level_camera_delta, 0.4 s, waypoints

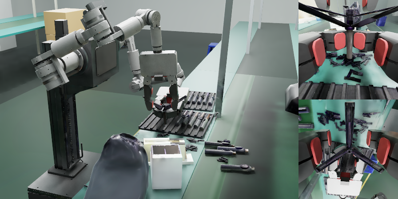R 67 645 1668, 9 99 9, -98 7 17, 106. L 80 718 1722, -26 17 -95, -95 10 28, 2. Camera 852, 0 34 94, 100 0 0

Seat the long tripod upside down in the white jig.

R501510501498500501499 L503501505511499498498
